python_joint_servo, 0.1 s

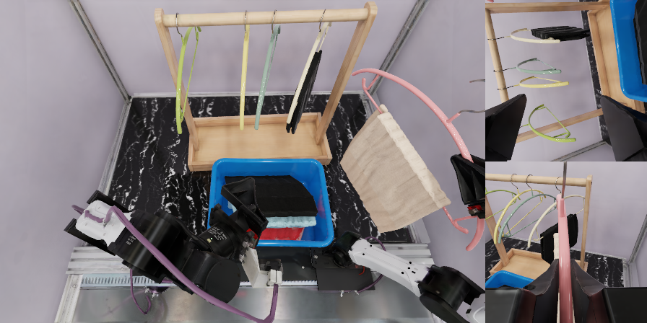R joints 42 45 132 -74 23 -5, 53 -344 577, 92 31 22, 32 -95 1, 11. L joints -116 87 122 -82 -60 40, 33 16 457, 63 -69 -36, -34 17 -93, 88. Camera -165 22 957, 50 0 -87, -1 -100 -1
right.servo_j([0.727, 0.792, 2.311, -1.291, 0.397, -0.093])
right.gripper.move(0.011)
left.servo_j([-2.028, 1.512, 2.135, -1.430, -1.042, 0.696])
left.gripper.move(0.088)

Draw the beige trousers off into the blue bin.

right.servo_j([0.554, 0.832, 2.301, -1.385, 0.027, -0.041])
right.gripper.move(0.000)
